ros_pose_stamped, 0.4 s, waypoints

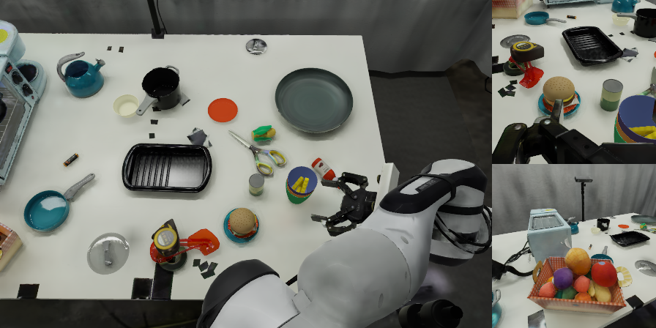R 376 -499 178, 57 73 -38, 79 -61 0, 87. Camera 135 -248 974, 43 -14 -89, -31 -95 0
pose: {position: {x: 0.3758, y: -0.4993, z: 0.1779}, orientation: {x: -0.746, y: -0.368, z: -0.499, w: 0.243}}
gripper: {position: 0.0873}

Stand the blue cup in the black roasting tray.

pose: {position: {x: 0.3862, y: -0.5313, z: 0.1556}, orientation: {x: -0.750, y: -0.290, z: -0.554, w: 0.217}}
